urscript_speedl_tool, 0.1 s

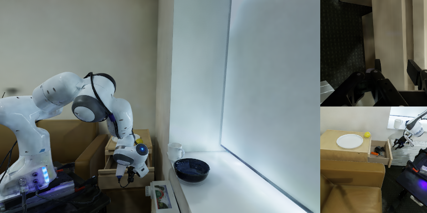R -197 593 980, -31 77 56, -2 -59 81, 46. Camera 709, 0 13 99, 100 -1 0

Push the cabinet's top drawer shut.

speedl(in_tool([0.000, 0.000, 0.000, 0.00, 0.00, 0.00]), a=5)
rq_move(122)
